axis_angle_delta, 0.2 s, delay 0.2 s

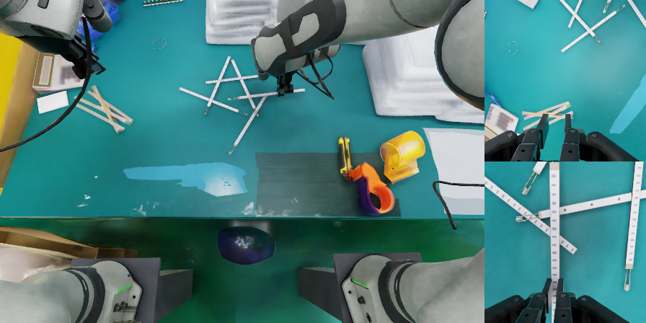R 576 -137 44, 0 0 -100, 99 14 0, 10. L 446 292 313, 33 0 -94, -81 -51 -29, 23. Camera 67 -1 704, 37 -1 -93, -2 -100 0

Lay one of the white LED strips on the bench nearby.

right position: -2.2 -8.8 1.3; rotation: 0.00 0.01 -1.00 39.7; gripper: 0.0
left position: 7.6 -7.1 -5.9; rotation: 0.29 0.13 -0.95 41.8; gripper: 2.4
